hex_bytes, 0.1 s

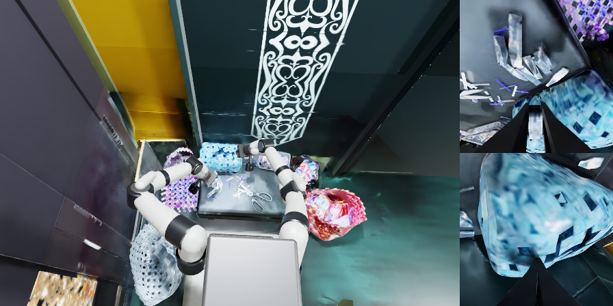R 40 1227 724, -56 77 30, -82 -45 -36, 0. L -100 1233 575, 18 95 24, -76 -2 65, 14. Camera 1340, 0 86 51, 100 0 0

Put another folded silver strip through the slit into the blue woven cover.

800800800800800800FFF76A8337E7786725786E3F
